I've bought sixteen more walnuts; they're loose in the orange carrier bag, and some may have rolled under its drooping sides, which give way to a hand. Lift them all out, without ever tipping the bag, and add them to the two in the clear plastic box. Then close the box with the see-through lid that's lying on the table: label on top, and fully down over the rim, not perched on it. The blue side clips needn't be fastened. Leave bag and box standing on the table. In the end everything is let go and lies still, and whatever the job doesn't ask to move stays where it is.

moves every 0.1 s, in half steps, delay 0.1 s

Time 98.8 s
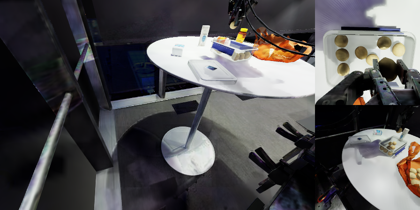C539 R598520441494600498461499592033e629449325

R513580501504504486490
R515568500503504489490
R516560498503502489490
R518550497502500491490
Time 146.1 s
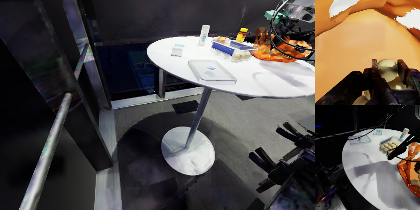C539 R663550447493598518513483598036e646445326

R504500501
R504500501
hold
R504462493
R506422486
R508378477498496499490
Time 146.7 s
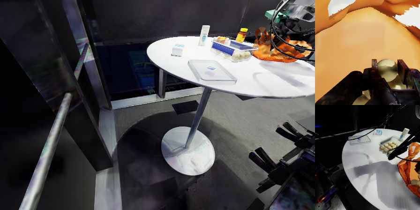C539 R664549447494598518513483598036e646444325

R505348467496490499490
R492338463494484500490
R479340462493478498490
R444362470491474496490
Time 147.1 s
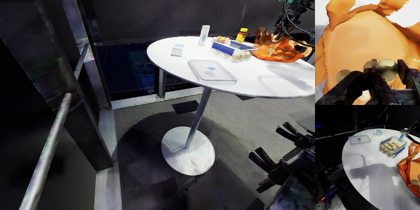C539 R665528444494598516509484598036e646436319

R414384481490468494490
R398426493490468493490
R395460503492470492490
R401484509492472492490
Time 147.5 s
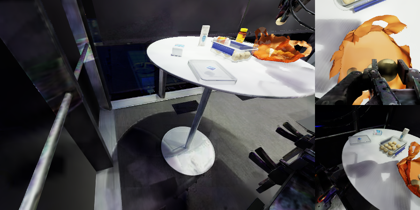C539 R653510440494599511497488599036e645431313

R433496513495480495490
R435502518495480495490
R432506523495480495490
R417506523494478493490
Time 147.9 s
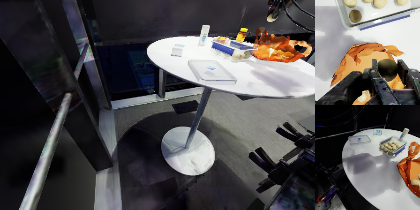C539 R640508439495600508487492599036e641432314

R432506523495480495490
R428510524495480495490
R426514525495480495490
R418518527495478495490
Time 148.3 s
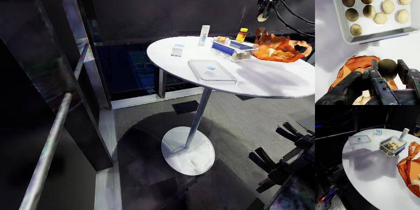C539 R629509440496600505479495598036e637436317

R434516525496482495490
R439534526496482495490
R442550525496482495490
R438566524495482497490
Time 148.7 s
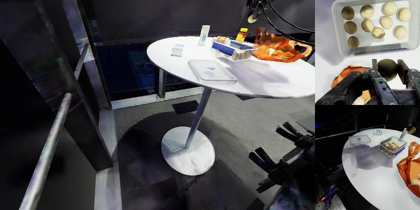C539 R618511441498600502472497596036e634440320

R452554522497484497490
R466566520498486499490
R479574521499488498490
R485584521500488500490
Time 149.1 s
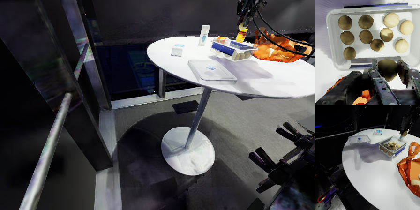C539 R611520441500600500467500595036e631445323

R488574522502488499490
R491570519502490501490
R494562516502492501490
R496556514502492501490
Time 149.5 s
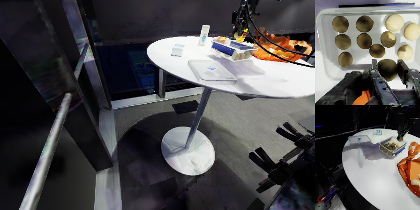C539 R610530442501600498466502594036e630449325

R495548512503492503490
R493542512503492503490
R493536512503494503490
R493534510503494503490
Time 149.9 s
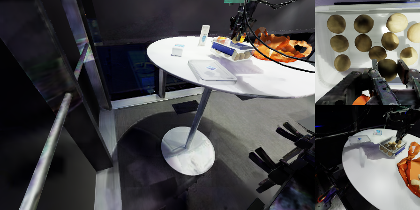C539 R610536442501600498465502594036e629451326

R493532510503494503490
R493532510503494503490
R493532510503494503490
R493526510503494503490
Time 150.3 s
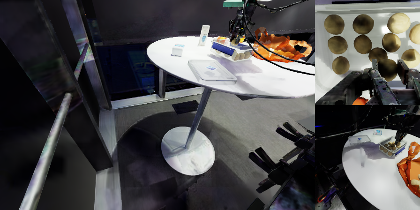C539 R610539442502600498465502594036e629451326

R493520510503494503490
R493516510503494503490
R493512510503494503490
R494512510501494504490
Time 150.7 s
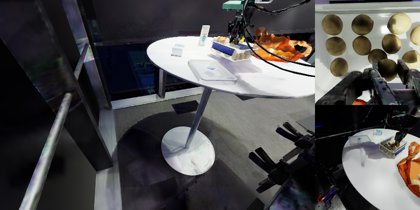C539 R609541443502600499464501593036e629452327

R498508507
R502504506
R502500506
R502496506
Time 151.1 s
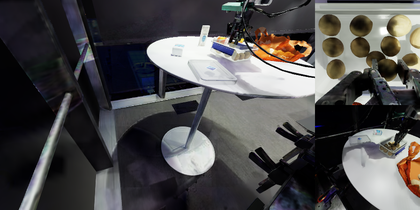C539 R609542443501600499462501593036e629452327

R499496504
R497496503
R496498501
hold
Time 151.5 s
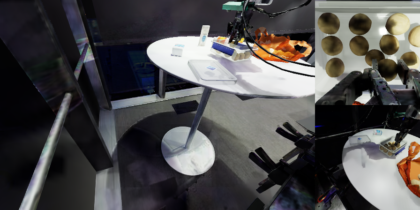C539 R609542444500600500462500592036e629453327

hold
hold
hold
hold
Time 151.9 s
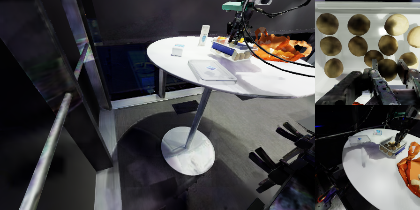C539 R609542444500600500462500592036e629453327

hold
hold
R501500498500502500521
R501500498500502500521
R501500498500502500521
